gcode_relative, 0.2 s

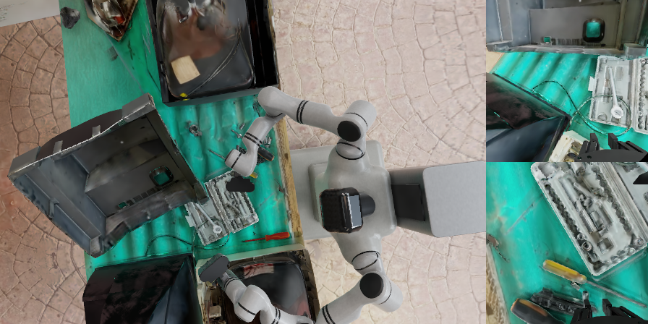R 338 -193 81, 2 -7 -100, 98 -18 3, 22. L 467 158 220, 36 -22 -91, -84 -50 -21, 21. Camera 319 -102 1511, 0 -6 -100, -99 13 -1

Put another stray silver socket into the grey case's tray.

T1 G91 G1 X-1.8 Y-5.7 Z0.1 A2.2 B0.6 C-2.2 S22.5
T2 G91 G1 X0.0 Y0.0 Z0.0 A0.0 B0.0 C0.0 S19.6
